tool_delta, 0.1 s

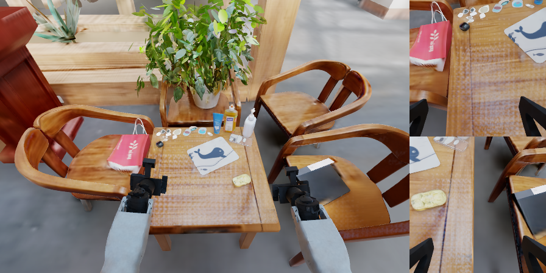R 335 744 431, 7 62 78, 99 -14 3, 89. L -214 715 450, -4 59 81, 99 13 -4, 89. Base. Camera 984, 0 72 69, 100 0 0

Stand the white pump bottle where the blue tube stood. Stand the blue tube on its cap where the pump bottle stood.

R500500500 L500500500 B510497500
